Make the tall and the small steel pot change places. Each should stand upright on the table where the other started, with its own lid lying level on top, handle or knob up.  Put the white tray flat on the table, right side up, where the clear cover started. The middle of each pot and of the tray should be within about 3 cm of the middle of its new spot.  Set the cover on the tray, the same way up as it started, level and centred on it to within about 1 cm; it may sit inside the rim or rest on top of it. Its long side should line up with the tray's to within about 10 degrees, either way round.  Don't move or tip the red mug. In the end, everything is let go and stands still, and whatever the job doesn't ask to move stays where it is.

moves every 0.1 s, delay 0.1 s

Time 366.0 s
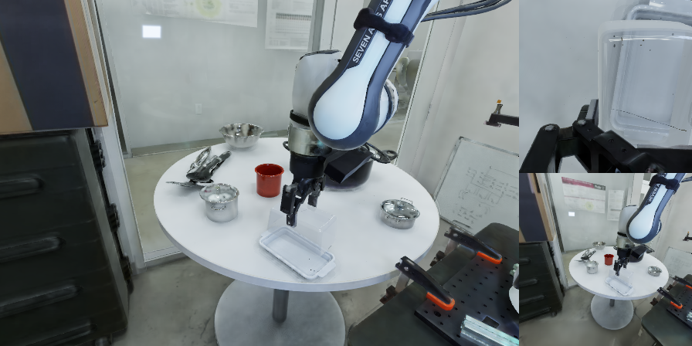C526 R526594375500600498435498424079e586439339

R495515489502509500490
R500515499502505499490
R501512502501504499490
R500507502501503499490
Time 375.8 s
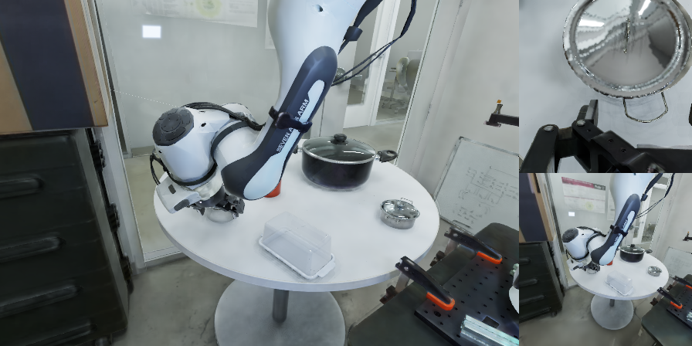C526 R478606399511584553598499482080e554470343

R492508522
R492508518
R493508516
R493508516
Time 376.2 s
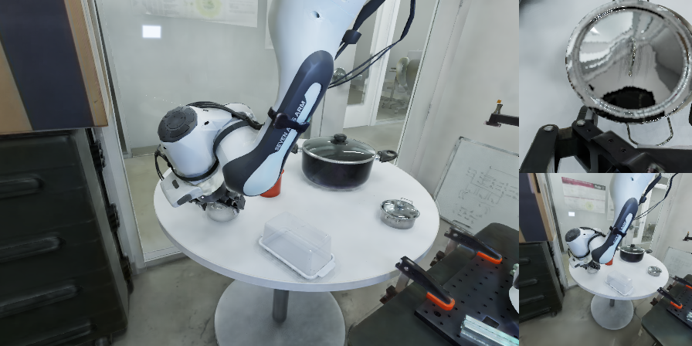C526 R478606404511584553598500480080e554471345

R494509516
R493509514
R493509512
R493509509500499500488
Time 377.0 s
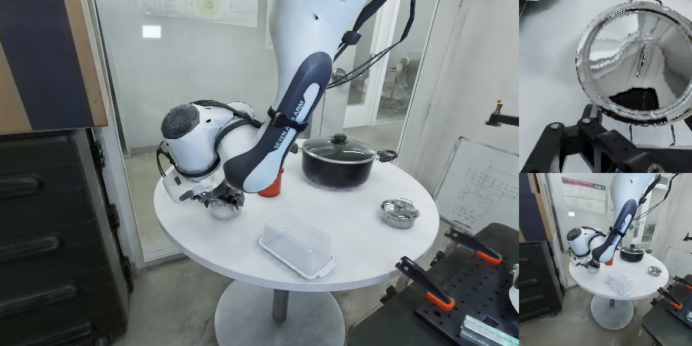C526 R478606408511584553598500481073e554472346

R496509504500500500495
R498509502
R499509500
R501509499
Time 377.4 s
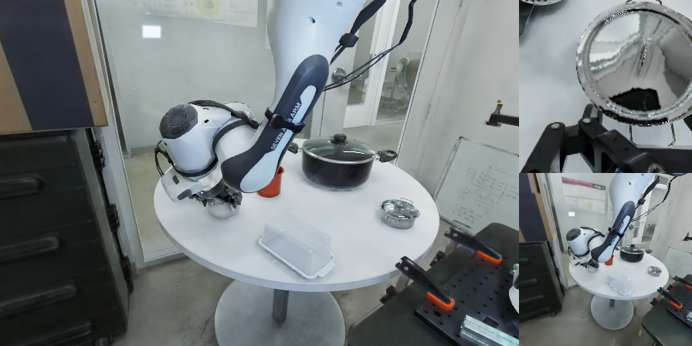C526 R477606409510584554598501481073e553473347

R502509499
R502509496
R502509493
R502509493
R502509493
R502509493
R502509493
R502509493
R502509493
R502509493
R502509493
R502504493499501499514
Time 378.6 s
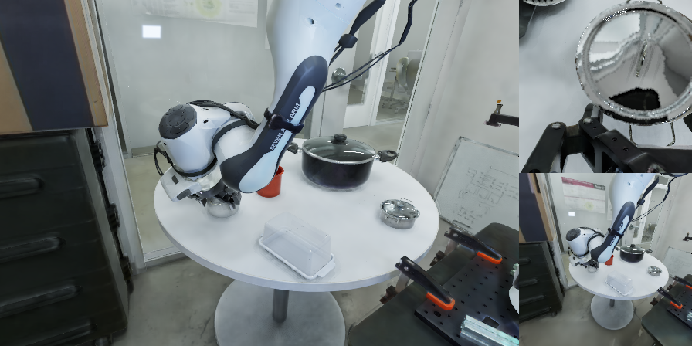C526 R476606409510584554598501481072e553474347

R502500493499501499510
R500500484499501499509
R497496477
R494486473
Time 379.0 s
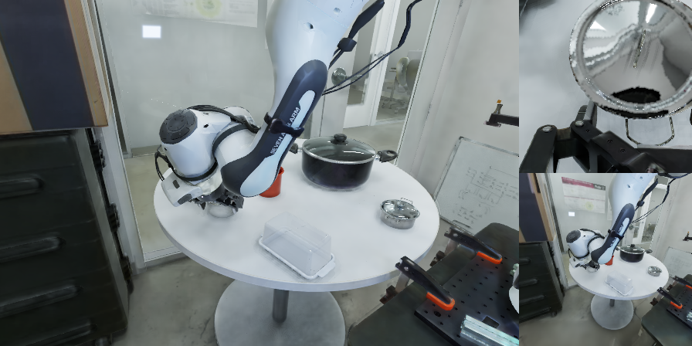C526 R477608408510584553598500482082e553475347

R494478471
R498458481501502500491
R502440490502503500491
R506435497501504500504
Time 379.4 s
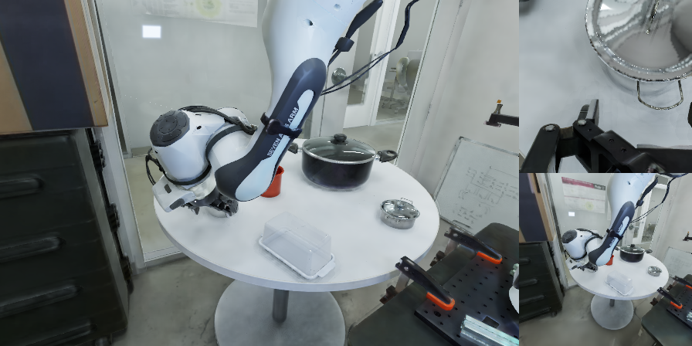C526 R473606402509584553599500484075e553473345

R511438497500504499508
R515456493499503498500
R517472490498502498500
R517484489498502498500
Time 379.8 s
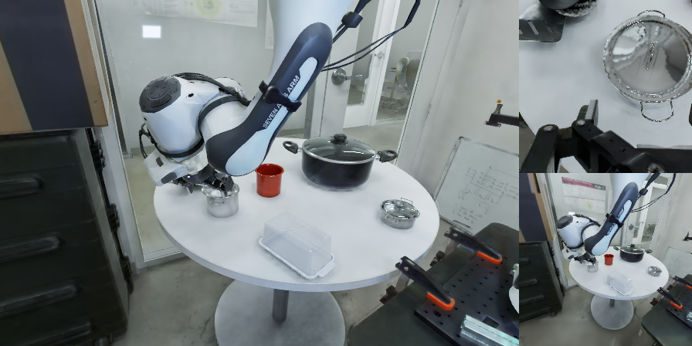C526 R471593404508583555598502482080e556467343

R517488489498502498500
R515488490498502498500
R513487490498502498500
R511486492
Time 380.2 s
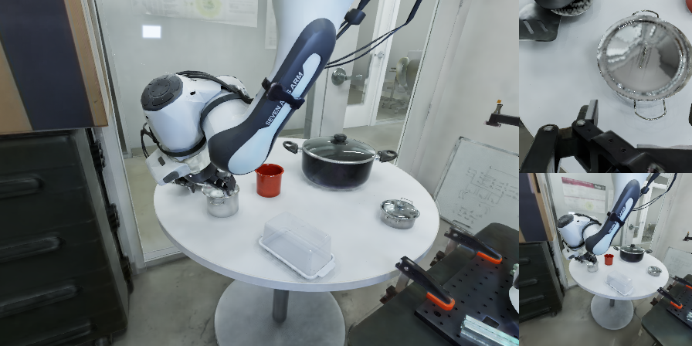C526 R473592403509583554598501482080e557465343

R508488494
R505492497
R503497499
hold
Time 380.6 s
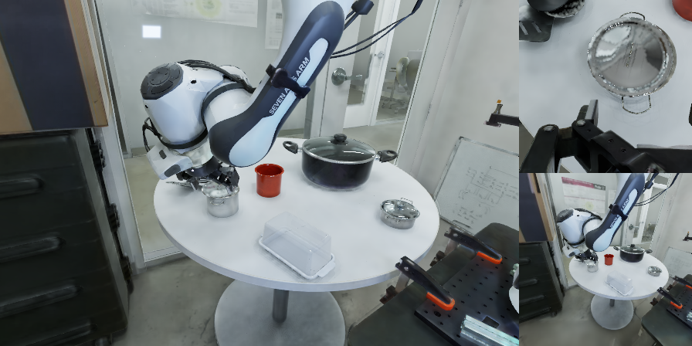C526 R475589401511584553598500481080e559462342

R499503501
R498503501
R497503501
R496502501
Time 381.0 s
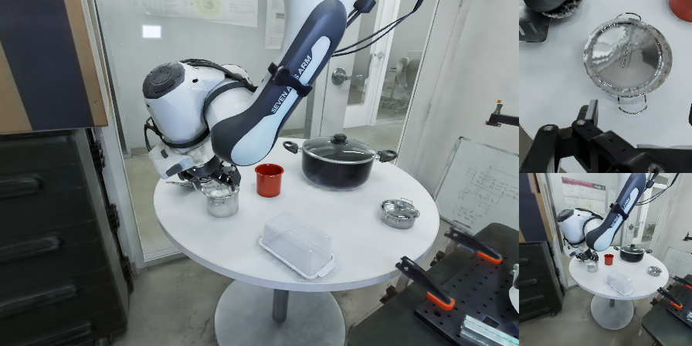C526 R476589401511584553598499481080e559462342

R496502501
R496502501
R497502501
R497502501
R497502502
R496502502
R496501502
R497500501
hold
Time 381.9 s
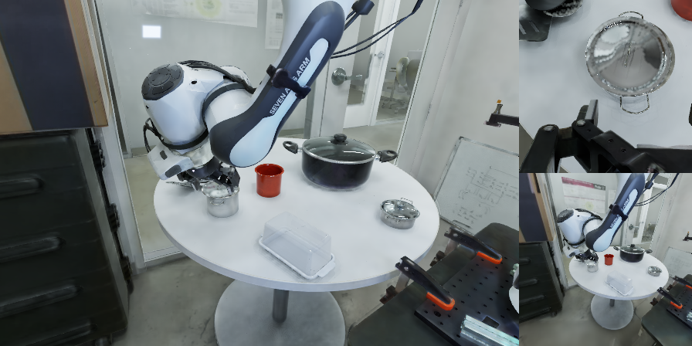C526 R475589402511584553598499481080e559462342

hold
hold
hold
R497501500500506500500
R493503501500511500500
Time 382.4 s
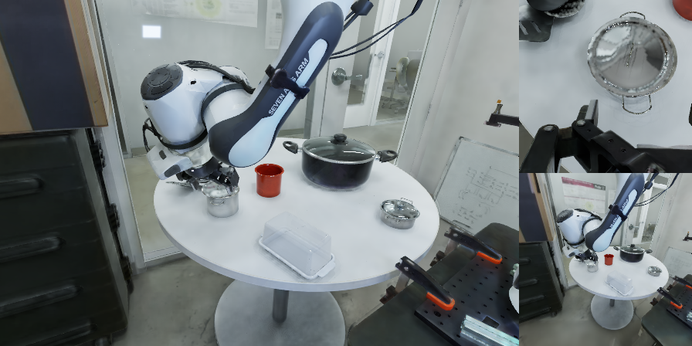C526 R475589402511584553598500480080e558463342

R491516502500514500500
R489529503501514500500
R492544503502510501500
R494554504502507501500
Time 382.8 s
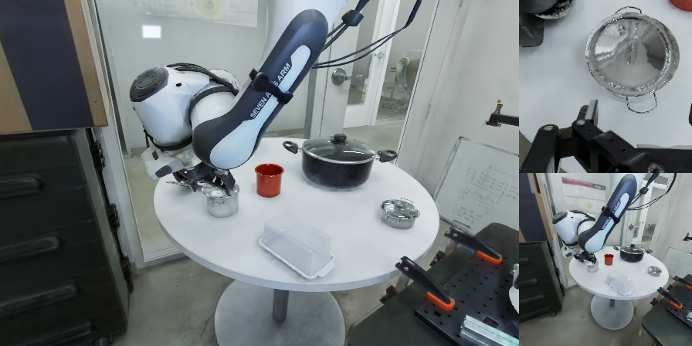C526 R473593402517585550595499470080e556468343

R498547510502505501500
R499536518503503501500
R499520524503502502500
R499509527503501503500
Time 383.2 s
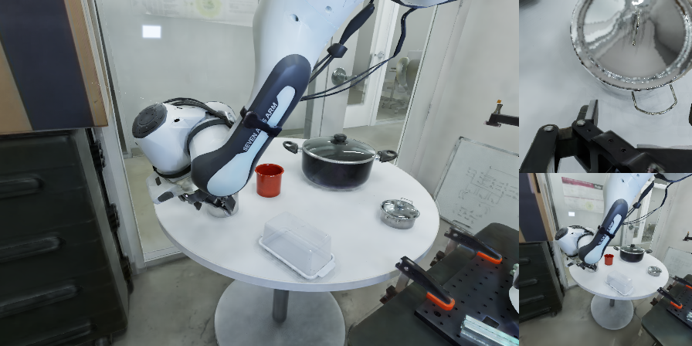C526 R475607404521585549594497466080e551477346

R499502525503500503500
R499499521502500503500
R499498517502499502500
R499499515502498502500
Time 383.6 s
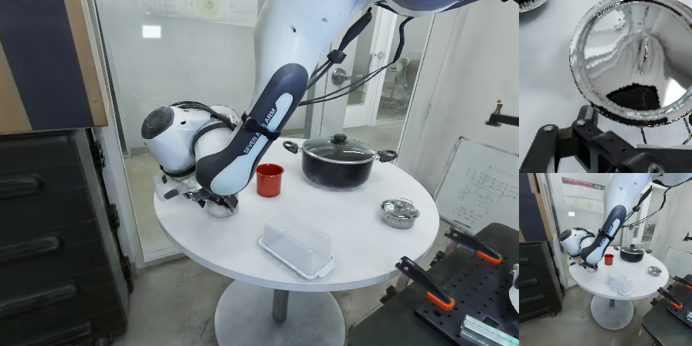C526 R476609410521585549593498464080e551480348

R500499514502498501500
R500500514502498501500
R500500512502498501500
R499500510502498501500
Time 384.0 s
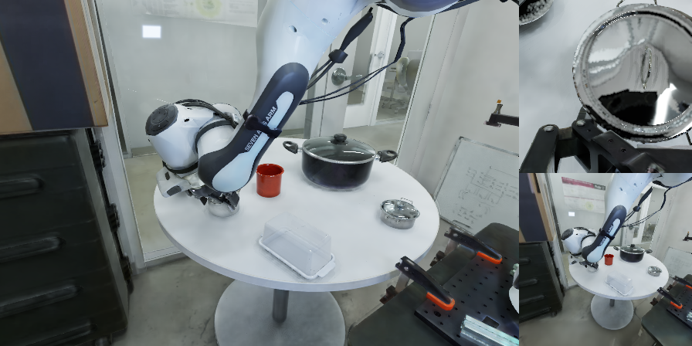C526 R476608412521585549593498464080e551480349

R498500508502498501488
R497500506503497501488
R497500506503497501489
R497500506503498501490
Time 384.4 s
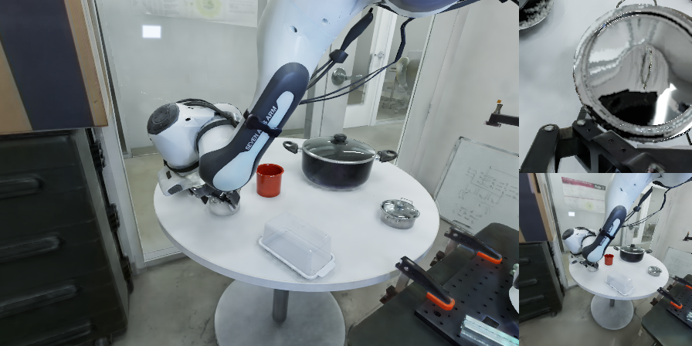C526 R477608413521585549593498464080e552480350

R498500505502498501490
R498500504
R498500503
hold
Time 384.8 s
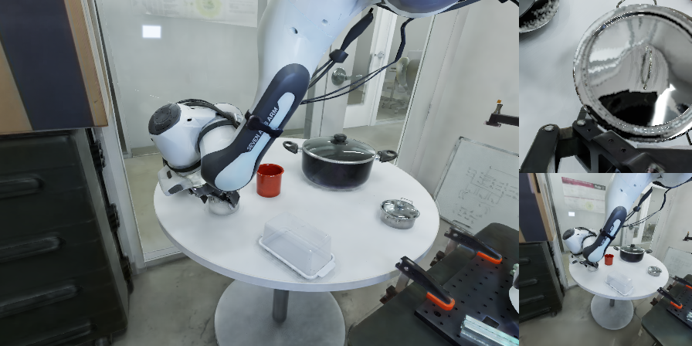C526 R476608414519585550594499465079e552480350

hold
R499500498
R499501495
R499501495
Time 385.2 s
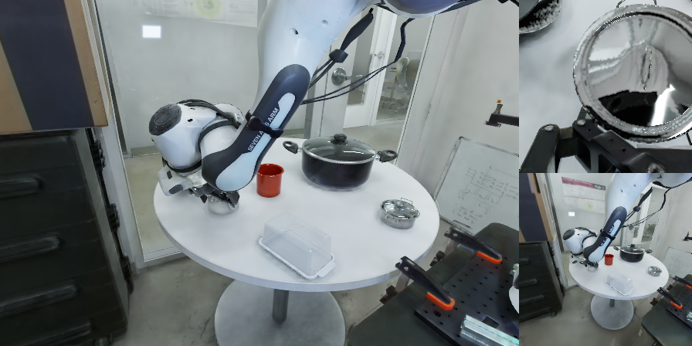C526 R476608415519584550594499466079e551480350

R499500495
R500501496
R500501496
R500501497
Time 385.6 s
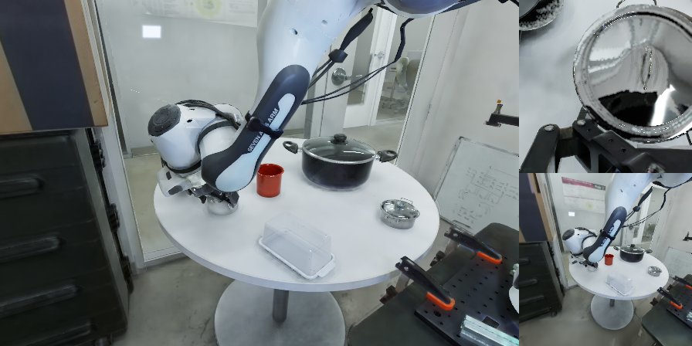C526 R475608414519584551594499467079e551480349

R500501497
R501501497
R501500497
R501501498
R501501498
R502501498
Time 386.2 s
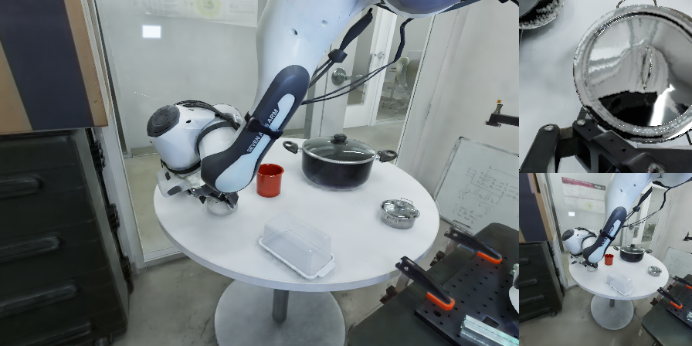C526 R475608414518584551594500466079e551480349

R502501499
R502501499
R502501499
R502501499
R502501499
R502501499
R502501499
R502501499
R502501499
R502501499
R502493499
R502486499
R505468499500502500490
R507451499500503500490
R513430499500506500490
R520415498499509499490
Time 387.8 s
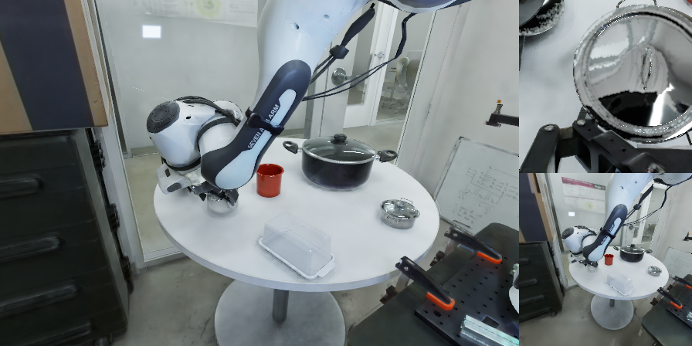C526 R475604414519584551594501465079e552477348

R531418496499514499490
R540428495498518499490
R554450494497524500490
R564468494497529500490
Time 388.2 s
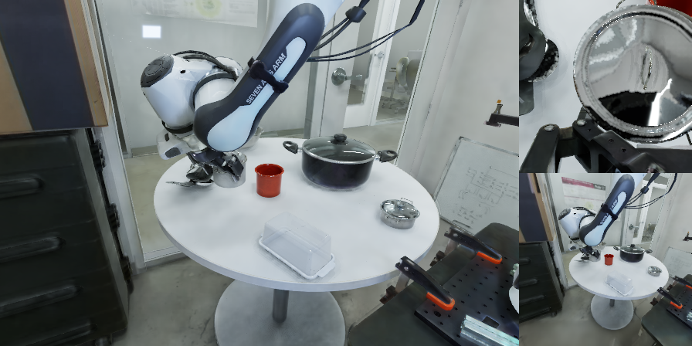C526 R482585415526583550588501452079e558466346

R572481495497534500490
R577486496498537500490
R578486496498539501490
R577485496498539501490
